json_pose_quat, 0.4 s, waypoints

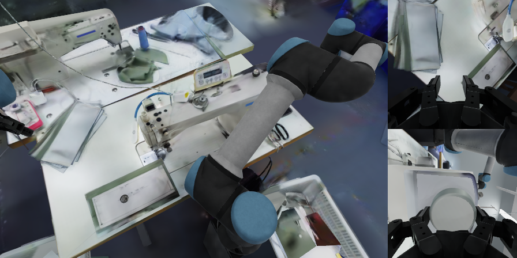R 384 -610 177, 0 100 0, -4 0 100, 71. L 482 254 291, 2 -30 -95, -69 -70 20, 38. Camera -28 -13 810, 47 -25 -85, -47 -88 0
{"right": {"position": [0.384, -0.610, 0.177], "rotation": [0.013, -0.012, 0.707, 0.707], "gripper": 0.071}, "left": {"position": [0.482, 0.254, 0.291], "rotation": [0.137, 0.919, -0.364, 0.067], "gripper": 0.038}}

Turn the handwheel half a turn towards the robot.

{"right": {"rotation": [0.010, -0.010, 0.707, 0.707], "gripper": 0.085}, "left": {"position": [0.482, 0.255, 0.291], "rotation": [0.138, 0.919, -0.362, 0.067]}}
